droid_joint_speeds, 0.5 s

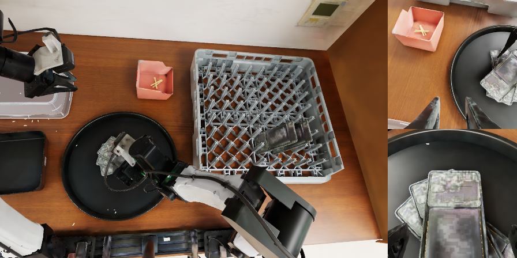R joints 51 99 39 17 -2 -3, 253 82 60, 43 61 -67, 82 -57 1, 92. L joints 11 107 104 -80 41 84, 384 205 240, 19 -64 -75, -97 -25 -4, 25. Camera 48 -12 760, 39 -15 -91, -3 -99 15

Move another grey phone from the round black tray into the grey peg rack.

[0.00, 0.00, 0.00, 0.00, 0.00, 0.01, 0.02, 0.00, 0.00, 0.00, 0.00, 0.00, 0.00, 0.73]
